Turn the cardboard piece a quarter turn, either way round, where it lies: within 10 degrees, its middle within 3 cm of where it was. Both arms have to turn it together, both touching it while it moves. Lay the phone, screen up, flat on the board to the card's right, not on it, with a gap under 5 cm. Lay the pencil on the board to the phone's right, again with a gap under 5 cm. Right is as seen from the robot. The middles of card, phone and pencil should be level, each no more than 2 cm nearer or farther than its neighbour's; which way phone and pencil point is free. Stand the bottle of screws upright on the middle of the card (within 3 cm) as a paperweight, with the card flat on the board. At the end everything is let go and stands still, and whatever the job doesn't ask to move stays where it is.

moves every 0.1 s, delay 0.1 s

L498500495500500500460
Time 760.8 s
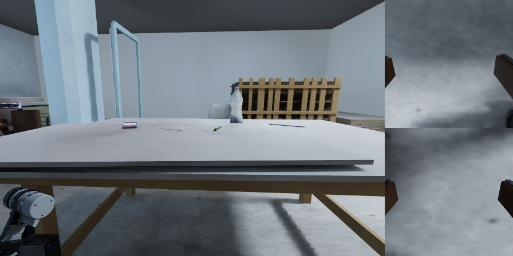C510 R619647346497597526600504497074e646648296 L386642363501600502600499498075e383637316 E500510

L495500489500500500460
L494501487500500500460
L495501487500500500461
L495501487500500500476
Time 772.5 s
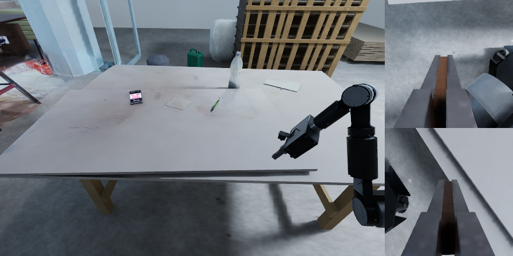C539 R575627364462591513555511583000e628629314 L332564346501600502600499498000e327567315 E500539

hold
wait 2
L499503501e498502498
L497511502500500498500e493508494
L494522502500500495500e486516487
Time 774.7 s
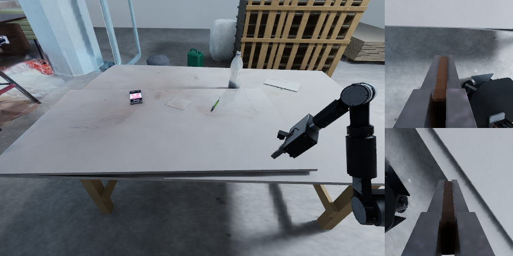C539 R575627364462592514555511583000e628628315 L327603352536589527593462499000e292553251 E500539

L533505520502503500500e510459514
L533511517501503500500e511466518
L531512515501503499500e511473519
L527511512500503499500e510480518
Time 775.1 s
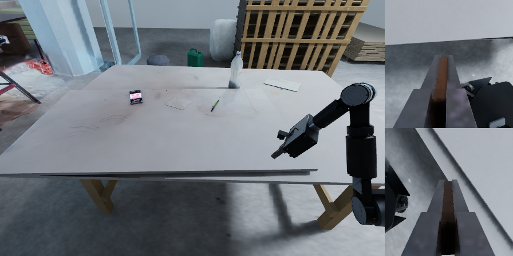C539 R575627364462592514555511583000e628628315 L341606360539588528592461494000e296538257 E500539

L520510508e508486515
L511506504500502500500e505492509
L504502501e502497503
hold
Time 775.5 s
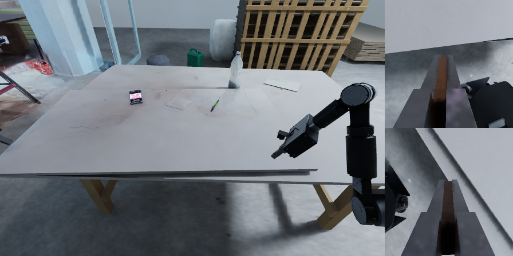C539 R575627364462592514555511583000e628628315 L347609363540588527592461491000e299534261 E500539

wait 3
B505500499
B510501499
B515502499
B518502498
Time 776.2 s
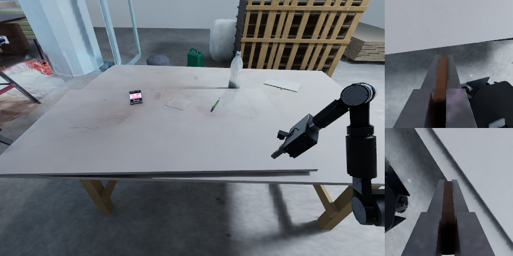C539 R575627365462592514555511583000e628628316 L347609364540588527592461491000e299533262 E500539

B520503498
B520503498
B520504498
B520504498
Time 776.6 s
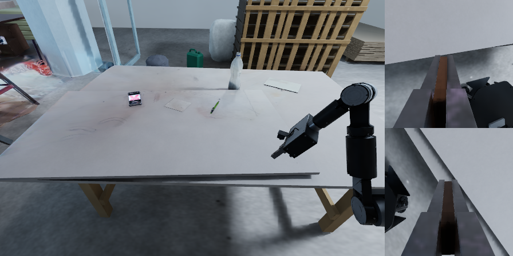C539 R573628364462592514555511583000e625629314 L344609364540588527592461490000e296534262 E500539

B520504498
B520504498
B520504498
B520504498
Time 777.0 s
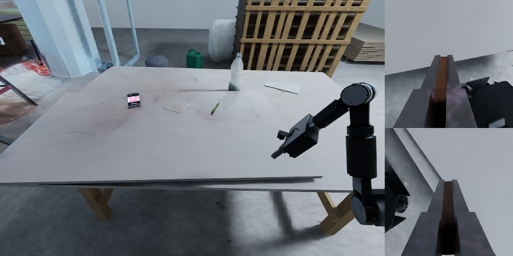C539 R578626362462592514556511582000e630627312 L350608362540588527592461490000e301532260 E500539

B520504498
B520504498
B520504498
B520504498
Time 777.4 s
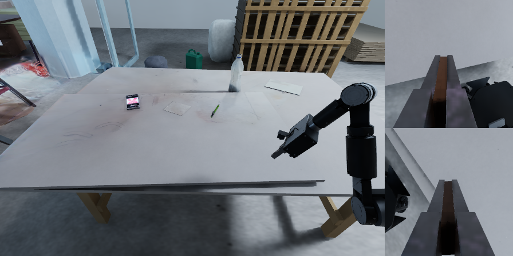C539 R577632365462592514556511582000e629633315 L349614365540588527592461490000e300539264 E500539

B520504498
B520504499
B520505499
B520505498
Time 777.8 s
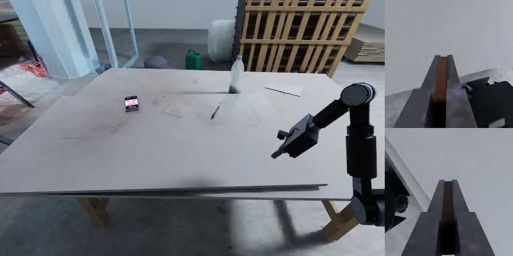C539 R575626362462592514555511583000e628627312 L347608361540588527592461491000e299533260 E500539

B520505498
B520504498
B520504498
B520504498
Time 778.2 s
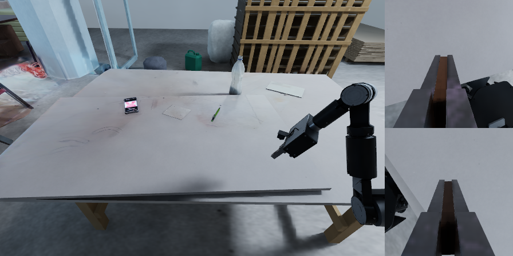C539 R573627367462592514555511583000e626628317 L345608366540588527592461491000e297533264 E500539

B520504498
B520504498
B520504498
B520504498
